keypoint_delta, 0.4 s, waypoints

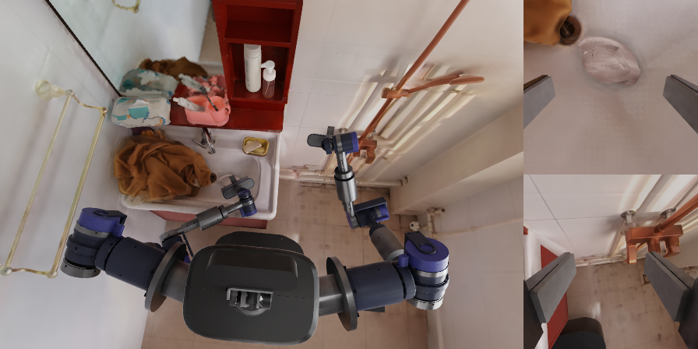R 306 1117 554, 25 84 49, 96 -16 -22, 57. L -132 1471 463, -23 87 43, 88 1 47, 90. Camera 1198, 1 94 33, 100 -1 0

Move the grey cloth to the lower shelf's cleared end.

R500500500504499499496501501 L458574548536500485517500534
